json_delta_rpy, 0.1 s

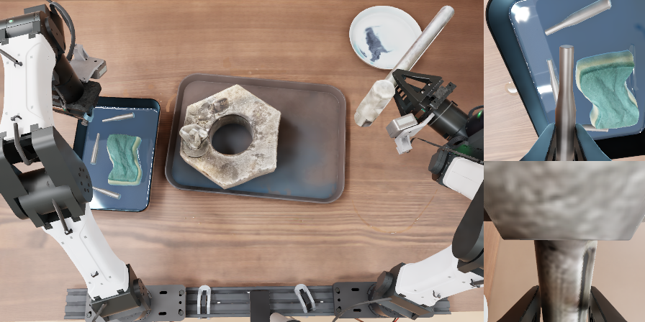R 404 -265 218, 71 70 1, -1 0 100, 31. L 375 356 129, -13 -1 -99, -24 -97 4, 12. Camera 28 40 913, 30 -1 -95, -2 -100 1

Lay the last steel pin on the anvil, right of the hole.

{"right": {"grip": 0.00}, "left": {"position": {"x": 2.0, "y": -7.3, "z": 3.8}, "rotation": {"roll": 0.2, "pitch": 0.1, "yaw": -4.0}, "grip": 0.00}}
